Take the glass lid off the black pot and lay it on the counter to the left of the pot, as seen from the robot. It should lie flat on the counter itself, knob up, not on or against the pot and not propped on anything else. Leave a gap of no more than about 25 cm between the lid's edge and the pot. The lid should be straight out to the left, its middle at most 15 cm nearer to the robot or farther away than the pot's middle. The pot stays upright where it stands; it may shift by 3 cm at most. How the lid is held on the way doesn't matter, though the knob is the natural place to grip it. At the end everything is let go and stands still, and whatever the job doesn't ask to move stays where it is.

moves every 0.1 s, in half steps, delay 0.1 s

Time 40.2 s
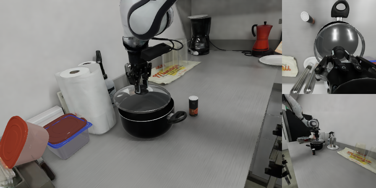C526 R492577412499600501436500423047e589462360

R508462481
R504468484
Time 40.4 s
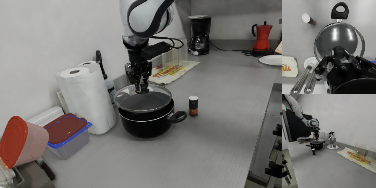C526 R492575411500600500436500423047e589461359

R503482488
R503496494
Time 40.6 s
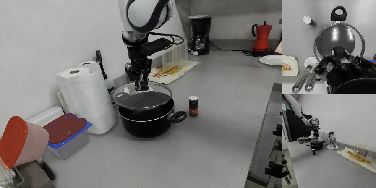C526 R492572410500600500436500423047e590460358

R504508499
R504510501
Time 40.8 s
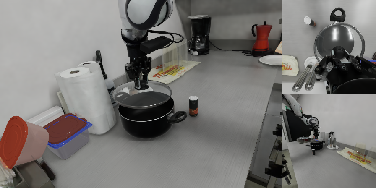C526 R492571409500600499437500423047e591459358

R502508500
R498504504
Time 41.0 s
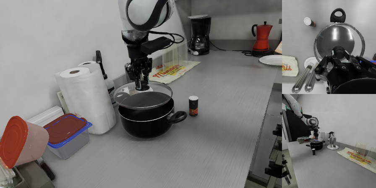C526 R493572409501600499437500423047e591459358

R496502503
R495502505
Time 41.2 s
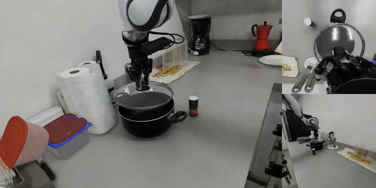C526 R493572409501600499437500423047e591459358

R495502505
R495502505
R495502505
R498502504
R498502504
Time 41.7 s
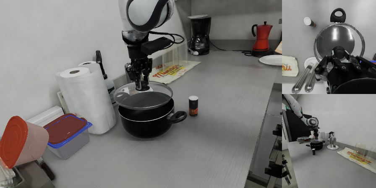C526 R493572409501600499437500423047e591459358

hold
hold
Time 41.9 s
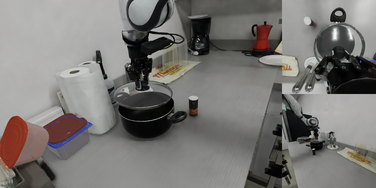C526 R493572409500600499436500423047e591459358

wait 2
R485502472
R475502444
R470500436500500498490
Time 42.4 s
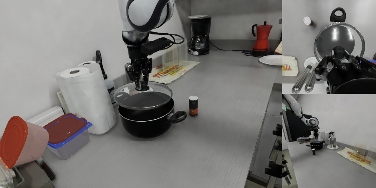C526 R492572408500600499437500423047e590459358

R464500421
R462500415502502496490
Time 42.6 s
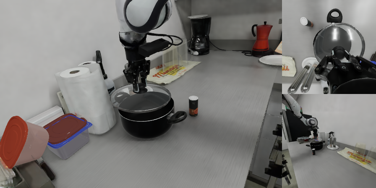C526 R490572403500600499438499422047e590459356

R463500413503502494490
R474498436503502494490
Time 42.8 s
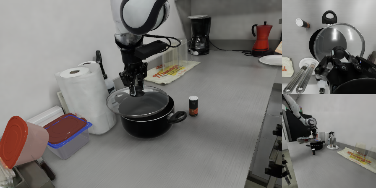C526 R487572397500600499438499422047e588459354

R474498438503504494490
R472496438503504492490
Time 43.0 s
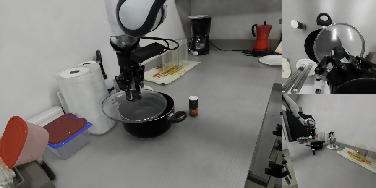C526 R484572390500600499438499421047e587459352

R467496429503504492490
R473496444503502492490
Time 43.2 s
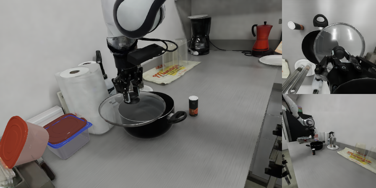C526 R482572385500600498438499422047e587460351

R469496440505502491490
R468496437505504491490
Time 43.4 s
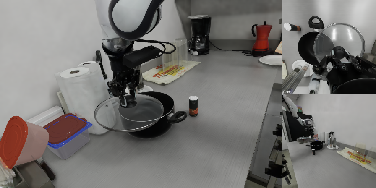C526 R480572380501600498438499422047e585460349

R465496429505504491490
R471496446505504491490
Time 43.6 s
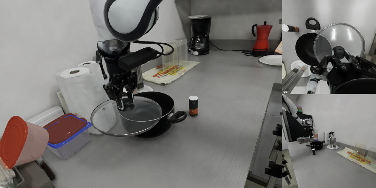C526 R478572375502600498438499422047e584461347

R469498442505502491490
R467500439505502491490
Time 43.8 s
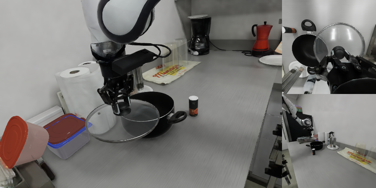C526 R475572369502600498438500422047e583462345

R462502431505502491490
R471502446505504493490
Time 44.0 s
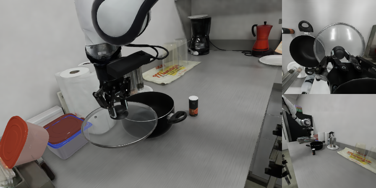C526 R473572364503600498438500422047e581463344

R469512444505504493490
R469522444505504491490
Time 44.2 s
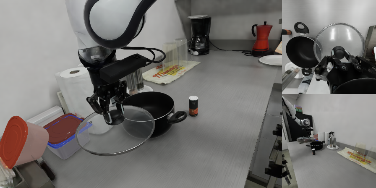C526 R470573358503600498438501422047e580465342

R466530437505504491490
R472526452505502491490
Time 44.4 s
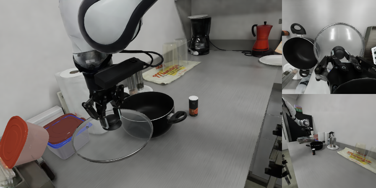C526 R468575354504600498438501422047e578467340

R475542459505502493490
R478556467505502493490
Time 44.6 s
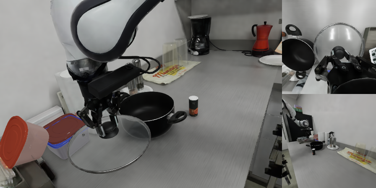C526 R466577349505600498438501422047e576470339

R478570467507504493490
R481556475507504495490
